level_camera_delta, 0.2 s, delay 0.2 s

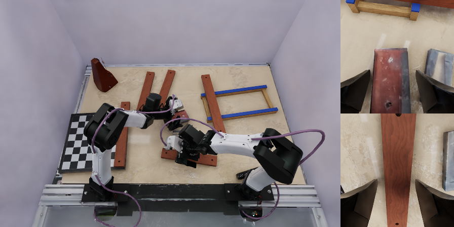R 53 937 317, -44 89 9, 15 -2 99, 72. L 15 926 521, 85 46 27, 30 1 -95, 84. Camera 963, -3 86 51, 100 3 0

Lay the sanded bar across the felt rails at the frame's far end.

R504506501499501497499 L499490502501499498503
